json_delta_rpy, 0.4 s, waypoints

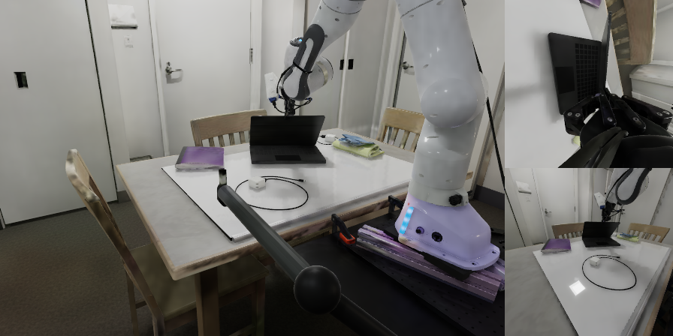R 696 -73 187, 48 -24 -84, 75 -38 54, 7. Camera -405 734 494, 80 -47 -37, -50 -86 0

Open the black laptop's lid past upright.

{"arm": {"position": {"x": 9.9, "y": -6.8, "z": 17.7}, "rotation": {"roll": -0.8, "pitch": -0.9, "yaw": 0.8}, "grip": 0.00}}
